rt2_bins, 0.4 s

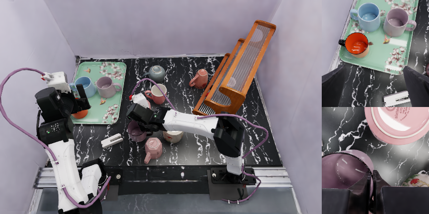R 227 107 108, 55 32 -77, 49 -87 0, 5. L 241 374 299, 88 20 -43, 22 -98 0, 88. Camera -179 20 953, 50 1 -86, 0 -100 -1

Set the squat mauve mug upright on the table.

0 128 128 118 128 128 128 255 128 128 128 128 128 128 0
